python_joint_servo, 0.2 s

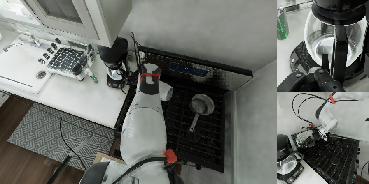R joints -8 11 15 -124 88 135 54, 629 204 221, 41 78 -48, 89 -46 0, 46. Camera 248 16 902, 38 12 -92, 29 -96 -1
arm.servo_j([-0.142, 0.198, 0.260, -2.164, 1.542, 2.361, 0.937])
arm.gripper.move(0.046)

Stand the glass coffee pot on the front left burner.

arm.servo_j([-0.119, 0.266, 0.277, -2.110, 1.581, 2.395, 0.905])
arm.gripper.move(0.045)
